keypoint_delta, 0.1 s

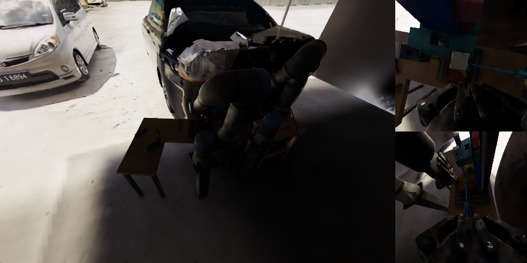R 206 753 969, -59 78 -22, 2 29 96, 16. L 74 774 925, -12 97 22, 98 8 18, 9. Camera 1448, 0 71 70, 100 0 0

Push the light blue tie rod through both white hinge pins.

R500500500500504514499496485 L500497500491499499509500502
